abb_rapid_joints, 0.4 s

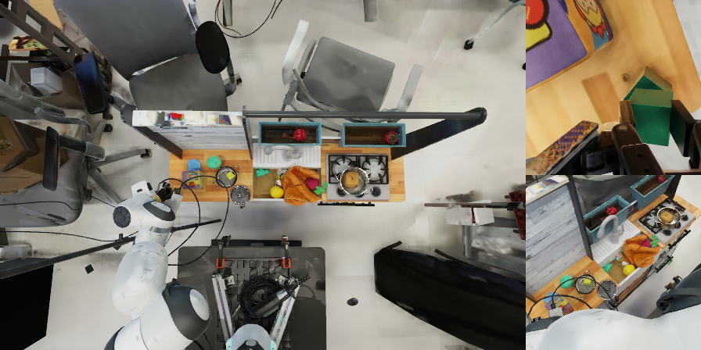R joints 38 57 -2 -97 -32 159 -2, 545 392 184, 25 -8 -97, -90 36 -26, 31. Camera 528 -16 1308, 10 0 -99, 4 -100 0
MoveAbsJ [38.3,56.5,-2.1,-97.1,-31.9,159.1,-1.9], vmax, fine, tool0;
g_MoveTo 31.1;

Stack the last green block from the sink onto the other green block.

MoveAbsJ [39.6,58.3,-4.0,-96.1,-33.0,161.1,-0.6], vmax, fine, tool0;
g_MoveTo 0.0;
